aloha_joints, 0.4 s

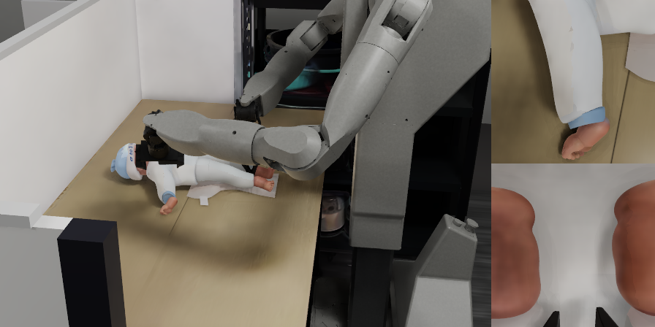R joints -44 -39 87 99 44 26 71, 402 -70 38, -8 0 -100, -2 100 1, 19. L joints 31 37 -39 -80 -1 25 65, 634 161 157, 12 -58 -81, -98 -21 0, 89. Torso joints -240. Base. Camera 136 1894 1010, 13 -89 -43, -99 -14 0
[0.536, 0.647, -0.684, -1.388, -0.017, 0.441, 1.133, 0.99, -0.775, -0.677, 1.513, 1.722, 0.777, 0.446, 1.240, 0.21, -0.240, 0.000, 0.000, 0.000]

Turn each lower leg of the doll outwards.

[0.536, 0.647, -0.684, -1.388, -0.017, 0.441, 1.133, 1.00, -0.772, -0.681, 1.515, 1.723, 0.779, 0.454, 1.234, 0.98, -0.240, 0.000, 0.000, 0.000]
